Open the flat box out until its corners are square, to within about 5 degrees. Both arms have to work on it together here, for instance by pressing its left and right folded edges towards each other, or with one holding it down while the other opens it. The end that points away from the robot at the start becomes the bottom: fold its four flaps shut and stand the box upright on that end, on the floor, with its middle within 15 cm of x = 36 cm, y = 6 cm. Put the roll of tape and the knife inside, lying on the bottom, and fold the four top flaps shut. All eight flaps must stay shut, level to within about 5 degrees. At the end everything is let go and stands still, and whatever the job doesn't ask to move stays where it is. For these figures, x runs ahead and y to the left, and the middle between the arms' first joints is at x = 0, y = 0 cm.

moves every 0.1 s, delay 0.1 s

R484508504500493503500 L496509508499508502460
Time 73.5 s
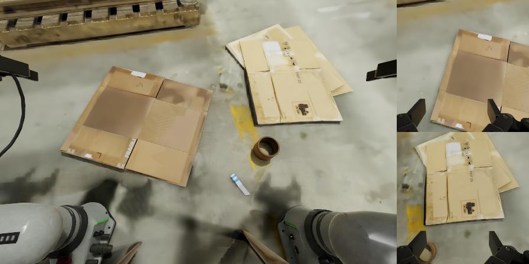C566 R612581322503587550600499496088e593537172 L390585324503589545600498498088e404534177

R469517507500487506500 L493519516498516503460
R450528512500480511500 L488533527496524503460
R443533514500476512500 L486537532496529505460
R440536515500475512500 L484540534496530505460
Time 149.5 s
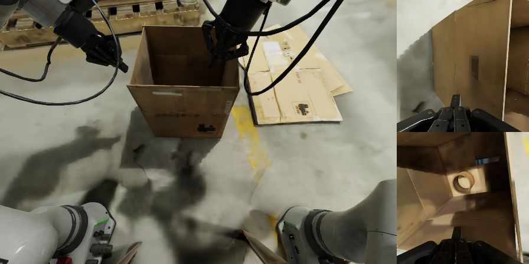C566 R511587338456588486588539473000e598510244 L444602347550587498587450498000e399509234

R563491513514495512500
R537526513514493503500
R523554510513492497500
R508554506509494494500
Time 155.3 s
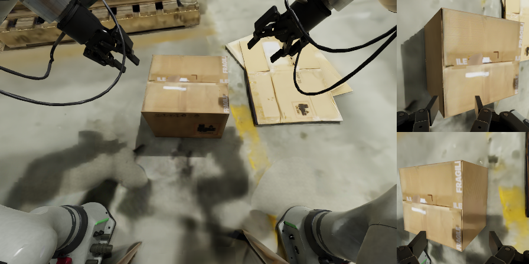C566 R543593352450587501587550497088e608510238 L448596345550586499586450498059e398509231

L471491497500501501524
L489499498500500501515
L496500498500500500506
hold
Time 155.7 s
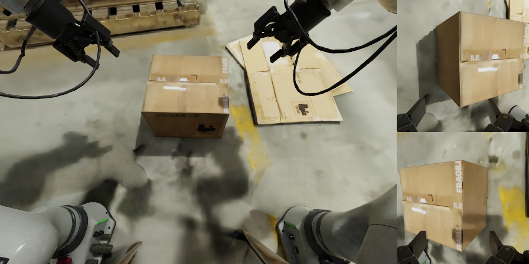C566 R543593352450587501587550497088e608510238 L437593344550587499587450498088e396509228

hold
hold
hold
hold
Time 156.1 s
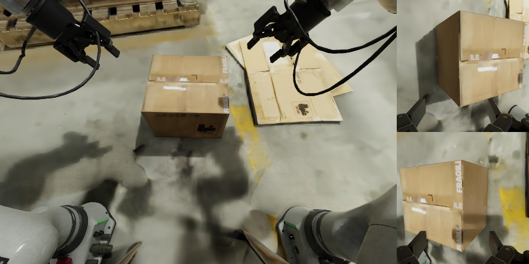C566 R543593352450587502587550497088e608510238 L437593344550586499586450497088e396509228

hold
hold
hold
hold
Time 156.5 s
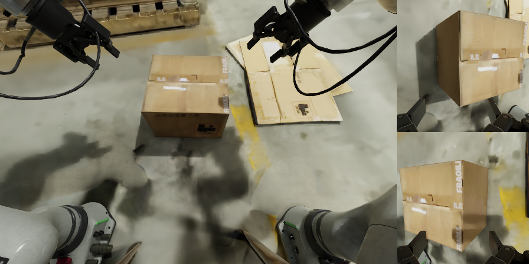C566 R543593352450587502587550497088e608510238 L437593344550586499586450497088e396509228

hold
hold
hold
hold
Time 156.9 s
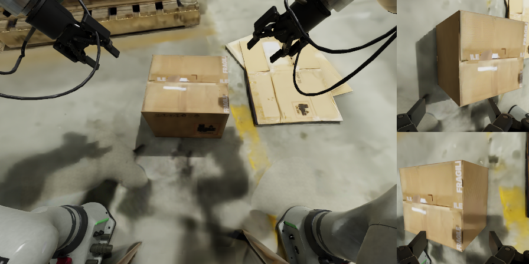C566 R543593352450587502587550497088e608510238 L437593344550586499586450497088e396509228

done
